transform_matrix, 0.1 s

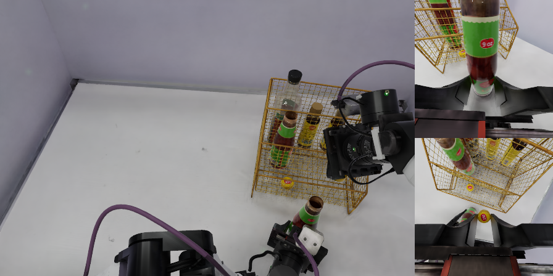R 311 -241 198, 53 13 -84, 25 -97 1, 33. L 235 -185 50, 91 -41 0, -41 -91 -1, 53. Camera -107 -1 777, 64 7 -77, 10 -100 0
right matrix: 0.812 0.246 0.530 0.311 0.212 -0.969 0.126 -0.241 0.544 0.010 -0.839 0.198; gripper: 0.033
left matrix: 0.000 -0.409 0.913 0.235 -0.013 -0.913 -0.409 -0.185 1.000 -0.012 -0.005 0.050; gripper: 0.053

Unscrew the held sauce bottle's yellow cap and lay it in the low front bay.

right matrix: 0.826 0.059 0.560 0.328 0.047 -0.998 0.037 -0.243 0.561 -0.004 -0.828 0.190; gripper: 0.000
left matrix: 0.000 -0.409 0.912 0.235 -0.013 -0.912 -0.409 -0.185 1.000 -0.012 -0.005 0.050; gripper: 0.013
